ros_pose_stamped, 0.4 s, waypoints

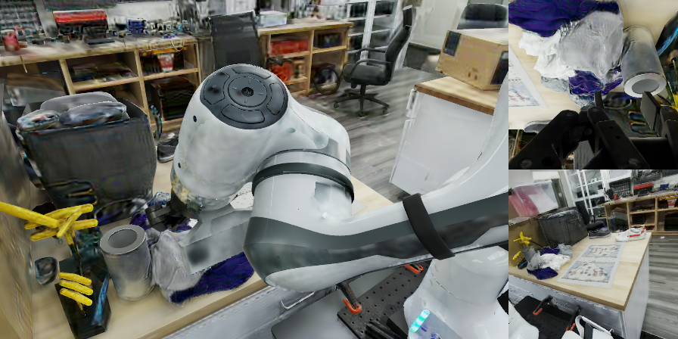R 280 416 287, 57 2 -82, -1 100 1, 43. Camera -142 538 657, 72 -44 -53, -52 -85 0
pose: {position: {x: 0.2805, y: 0.4156, z: 0.2868}, orientation: {x: -0.004, y: 0.954, z: 0.008, w: 0.299}}
gripper: {position: 0.0428}

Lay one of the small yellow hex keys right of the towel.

pose: {position: {x: 0.2890, y: 0.5430, z: 0.2475}, orientation: {x: 0.021, y: 0.917, z: -0.010, w: 0.398}}
gripper: {position: 0.0427}
